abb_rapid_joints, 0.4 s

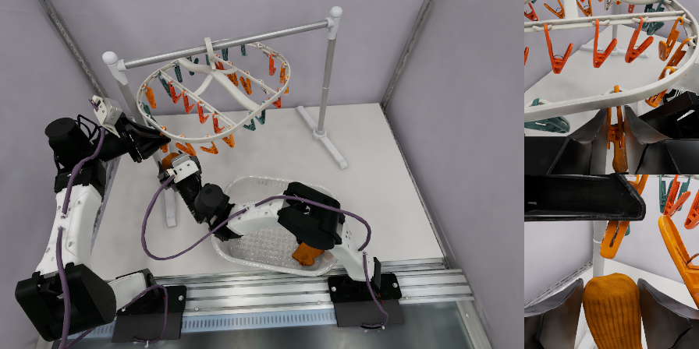R joints 70 125 82 68 35 -18, 305 213 276, 80 50 34, 53 -85 3, 52. L joints 14 66 58 6 72 -1, 320 216 356, 52 -85 -1, -85 -52 4, 15. Camera -174 -26 881, 56 -1 -83, -5 -100 -3
T_ROB_R: MoveAbsJ [70.1,125.0,81.6,68.4,34.5,-18.5], vmax, fine, tool0;
T_ROB_R: g_MoveTo 51.7;
T_ROB_L: MoveAbsJ [13.7,66.3,58.4,6.2,72.2,-0.8], vmax, fine, tool0;
T_ROB_L: g_MoveTo 14.8;

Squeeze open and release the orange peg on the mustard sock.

T_ROB_R: MoveAbsJ [70.6,124.6,81.8,69.2,35.1,-18.8], vmax, fine, tool0;
T_ROB_R: g_MoveTo 12.1;
T_ROB_L: MoveAbsJ [13.5,66.2,58.2,6.7,71.8,0.1], vmax, fine, tool0;
T_ROB_L: g_MoveTo 0.0;
